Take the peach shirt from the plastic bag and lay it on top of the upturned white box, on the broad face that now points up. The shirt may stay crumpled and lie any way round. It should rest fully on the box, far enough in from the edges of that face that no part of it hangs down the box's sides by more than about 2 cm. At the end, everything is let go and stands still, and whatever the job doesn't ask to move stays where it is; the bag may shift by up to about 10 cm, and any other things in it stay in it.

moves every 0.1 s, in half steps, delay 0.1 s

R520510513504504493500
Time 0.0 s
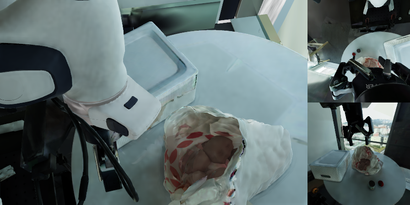C560 R484638290500597478476522594088e368551280

R542522528508508486500
R561534543513512480500
R569544552516516477500
R566546552515516478500
R566546552515516478500
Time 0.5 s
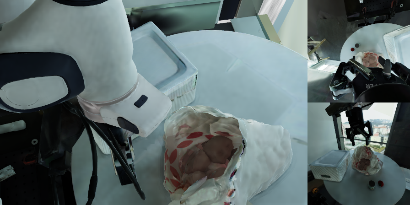C560 R493641295509598483482519597088e372551281

R567546554516516477500
R564544551517516478500
R564550548516516480500
R566554547516514480500
R563554544515514481500
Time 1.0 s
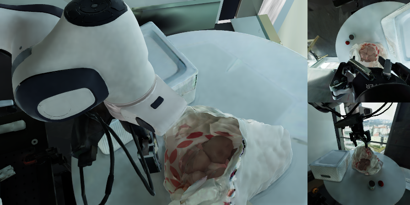C560 R506648304522597490493512599088e381550283

R563560541515514481500
R564564537513514482500
R561564531511512483500
R560572523508510486500
R559574516507508487500
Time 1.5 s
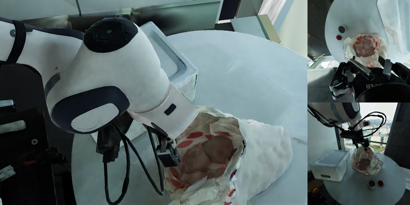C560 R518659312533594497501503600088e393551285

R557572512505508488500
R546552507504506493500
R540544504501504496500
R535536503
R533532500
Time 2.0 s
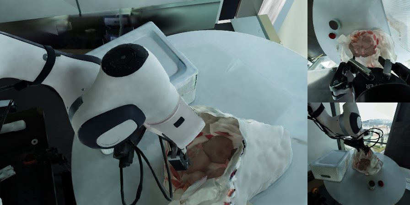C560 R525671314537593498504500600088e405553287

R528530499
R525526496
R522522496
R521520495
R520518494501502496500
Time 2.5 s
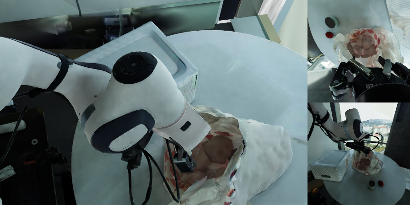C560 R529676315537593498504501600088e411556288

R520518494
R518516492
R515510492
R512504492
R510500493
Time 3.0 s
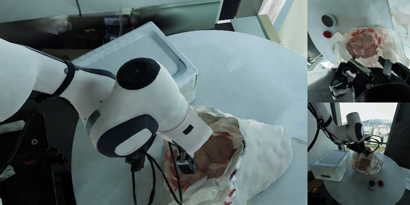C560 R530679315538593499504500600088e414557288

R507498493
R505500494
R504502496
hold
hold
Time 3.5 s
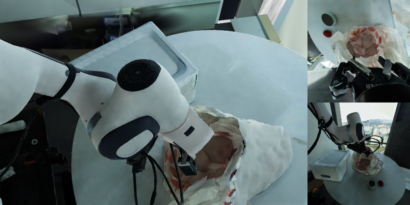C560 R531679314539592498505500600088e414557288

hold
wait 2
R508520500
R520542499
R531568499
R540586498
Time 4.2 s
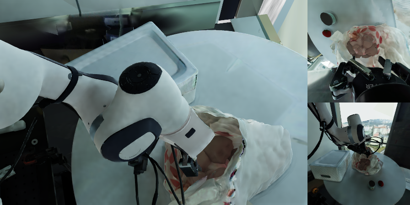C560 R533681314539592498505500600088e417558289

R540580501
R543584504499502501500
R544582505
R540570507
R538566505
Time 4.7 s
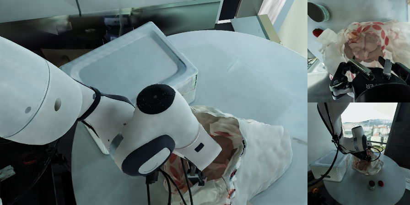C560 R538696312538592498506500600088e429566291

R536560506
R531552504
R524536503
R520530505
R517524505
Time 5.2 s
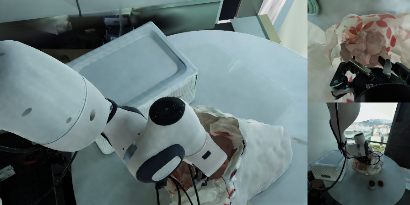C560 R543707312538592498506500600088e438573293

R514520505
R513520504
R511518502
R511518502
R509518502
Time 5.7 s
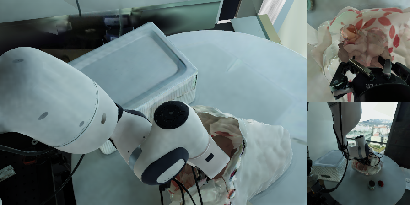C560 R546711312538592498506500600088e441576294

R507514504
R504510504
R504504504
R503500503
hold
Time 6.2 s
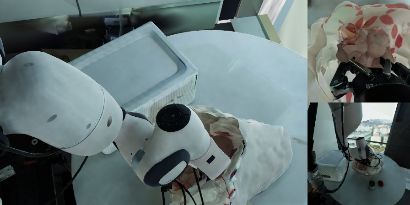C560 R547713313538592498506500600088e442578294

hold
hold
hold
hold
hold
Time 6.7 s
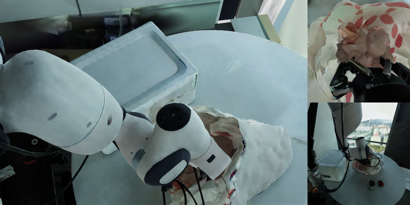C560 R547713313539592497506500600088e442578294

R497500500500500500460
R499500499500500500460
R499500499500500500460
R499500499500500500460
R499500501500500500460
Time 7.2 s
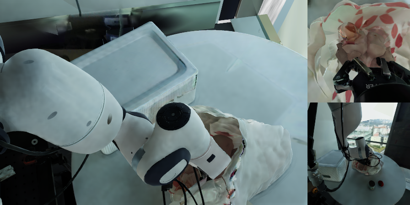C560 R547713313539592497506501600062e442578295

R499500501500500500460
R499500501500500500460
R499500501500500500461
R497500500500500500470
R499500499500500500470
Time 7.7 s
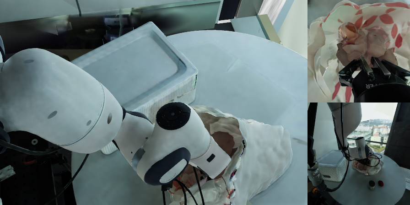C560 R547713313539592497506501600030e442578295

R499500499500500500470
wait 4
R485478502
R472456504
R454422506
R438392505
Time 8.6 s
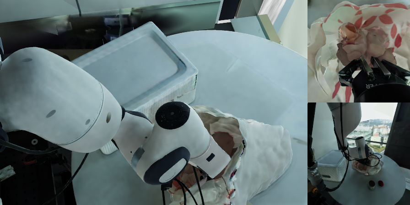C560 R547711313539592497506501600030e440577295

R425366504500502506490
R417352502500502508490
R414340502501502514490
R428380496499498513490
R429376494501498514490
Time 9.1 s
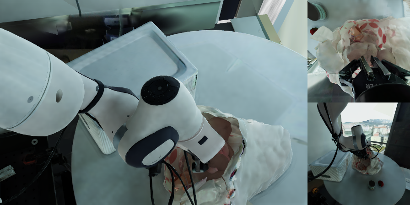C560 R539690316538593498508499600030e427564292

R432372497501498517490
R434356504501500520490
R437338515501502520490
R443328524502504521490
R450328530502506521490
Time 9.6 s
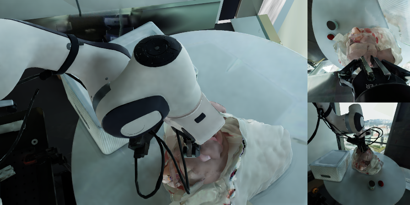C560 R530667316529596497511500599030e410555289

R456330536505508521490
R462334541505510521490
R464338545505510521490
R475384539504508517490
R483430530503504511490
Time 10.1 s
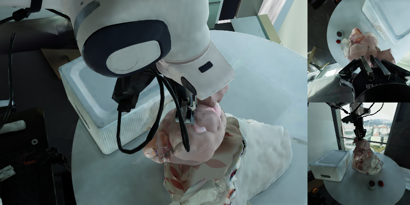C560 R523638321518598496518501598030e399552288

R490472520503502508490
R492494514505500507490
R493498513505500507490
R495496514505500507490
R498492511
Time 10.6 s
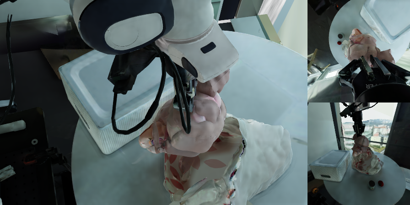C560 R521633323515599496520501598030e398552288

R500492508
R503494503
hold
hold
hold
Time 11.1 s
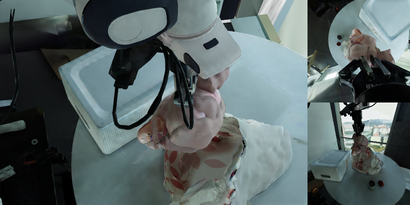C560 R521632324513599497521500598030e399552288

hold
hold
hold
hold
hold
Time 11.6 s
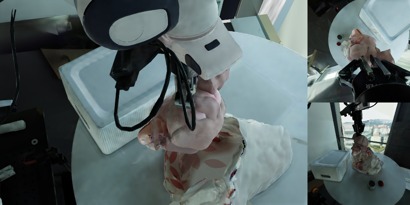C560 R522632324513599497520500598030e399552289

hold
R483500525
R467500551
R454502574
R443502586
R437502586
R449500556
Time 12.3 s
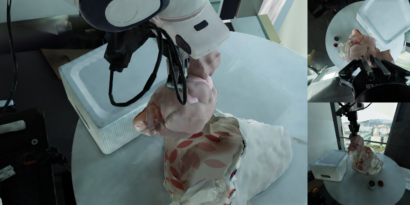C560 R517632336512599498517499598030e399552290

R448500550
R447502549499504499490
R440502559
R448502547
R447502552
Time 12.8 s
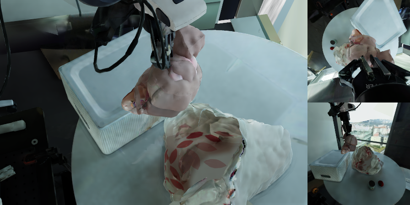C560 R510632349512599499516499599030e397552292

R446502553499506499490
R440502562497506500490
R452502546497506500490
R451504550499506499490
R454508553499506499490
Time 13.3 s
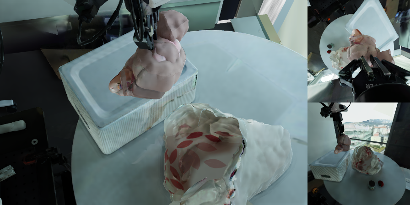C560 R501633361511599499516499599030e396552293

R449510564499506499490
R460510550497506497490
R461524551497506497490
R465536552497506497490
R464548560496504499490
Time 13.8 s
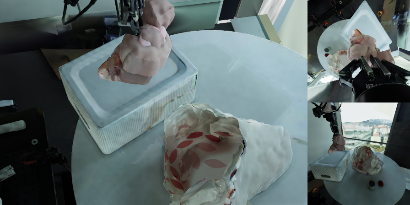C560 R493634372510599500517499599030e395552295

R475542545497504497490
R482554543498504496490
R486564539498504493490
R487572537498504493490
R486588533498504493490
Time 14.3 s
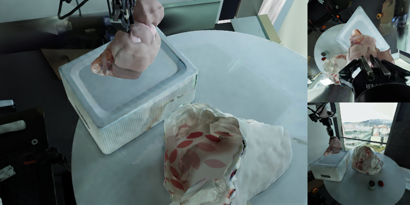C560 R487642381508600499516500599030e399553298

R488592527498504493490
R494590519498504493490
R496568510498504493490
R499558504498504493490
R501548501500504492490
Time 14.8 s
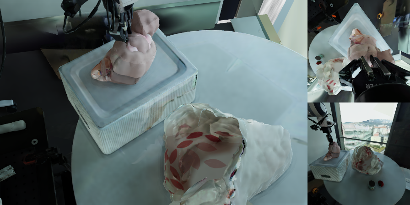C560 R484657386507600498517501599030e404555301

R501546499500504492490
R500542500500504492490
R499538499498502493490
R499534499500502494490
R499530499500502494490
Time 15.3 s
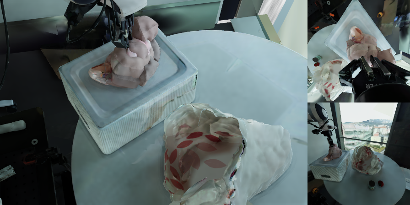C560 R484663386508600498517500599030e406556302

R501530499498504493490
R500530497498504493490
R500528497500504492490
R500522497500502492490
R500516497500502492490
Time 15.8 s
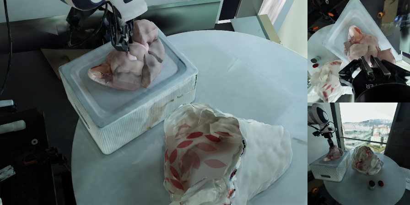C560 R484667387508600498517500598030e408557303

R500510497498502493490
R498510496500502494490
R498510496500502494490
R498510496500502494490
R498508496500502494490
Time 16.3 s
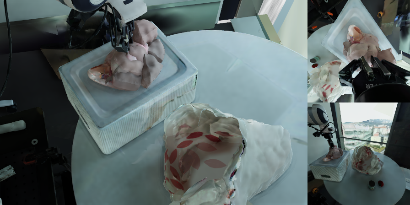C560 R485667387508600499517500599030e408557303

R498506496
R500500494
R500496494
R501494496
R501494496
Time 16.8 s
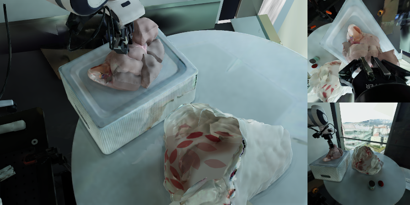C560 R484669387510599498518500598030e407557303

R498494496
R497498497
hold
hold
hold
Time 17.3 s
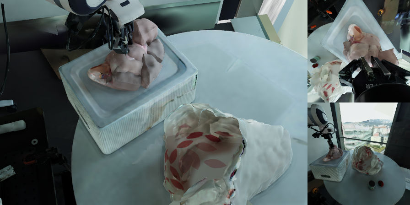C560 R484668386511599498518500598030e407557303

hold
hold
R500498503500500500540
R500498503500500500540
R497474503500500500540
R496448502500500500540
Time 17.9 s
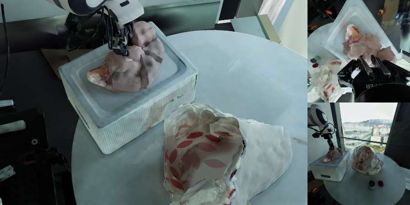C560 R484668386511599498518500598042e406556302

R492412503499500501540
R486384503499500501533
R480366506499500504524
R478360509500498506515
R476362508500496506507
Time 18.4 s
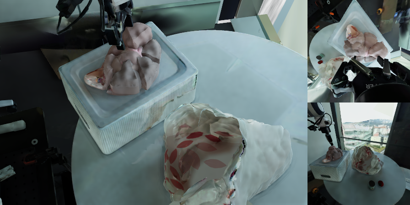C560 R484652386514599498520500598085e400554300

R478368509499496507500
R483410509500496508500
R488450510500496508500
R493484510500496508500
R493500510499494510500
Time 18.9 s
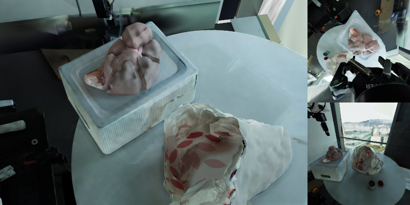C560 R481633386515599498521499598088e394552297

R493502510499494510500
R495502512500494508500
R498502511502496507500
R502500510
R503500506
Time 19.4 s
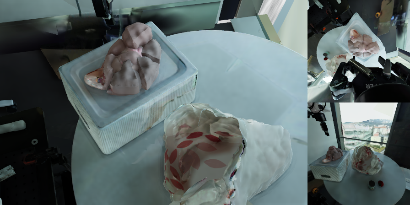C560 R480633387512599498519500598088e394552297

R504500501
hold
hold
hold
hold
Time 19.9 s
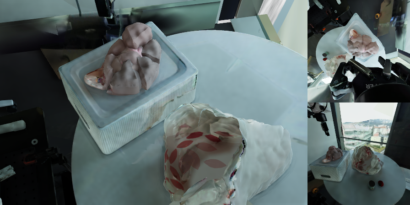C560 R481633387510599498518500598088e396553298

hold
hold
hold
hold
hold
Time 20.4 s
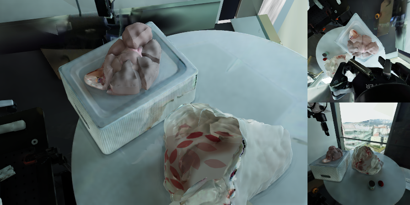C560 R481633387510599498518500598088e396553298

hold
hold
hold
hold
hold
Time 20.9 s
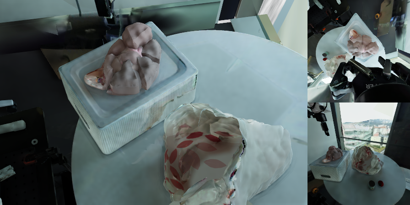C560 R481633387510599498518500598088e396553298

done
